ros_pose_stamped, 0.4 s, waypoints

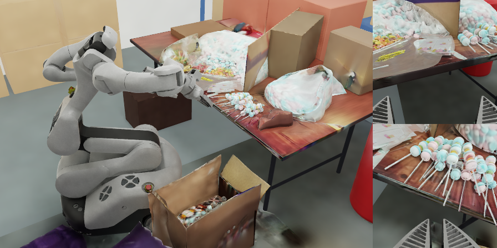R 493 -5 680, 62 25 -74, 62 -74 26, 15. L 341 267 625, 93 2 -35, 1 -100 -2, 119. Camera 165 -1605 1674, 11 82 -56, 99 -13 0
right_pose: {position: {x: 0.4932, y: -0.0045, z: 0.6803}, orientation: {x: 0.862, y: 0.358, z: 0.360, w: 0.002}}
right_gripper: {position: 0.0150}
left_pose: {position: {x: 0.3412, y: 0.2672, z: 0.6250}, orientation: {x: -0.823, y: 0.001, z: -0.568, w: 0.011}}
left_gripper: {position: 0.1193}

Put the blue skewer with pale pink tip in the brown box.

right_pose: {position: {x: 0.5542, y: -0.0539, z: 0.7204}, orientation: {x: 0.862, y: 0.333, z: 0.354, w: 0.141}}
right_gripper: {position: 0.0154}
left_gripper: {position: 0.1191}
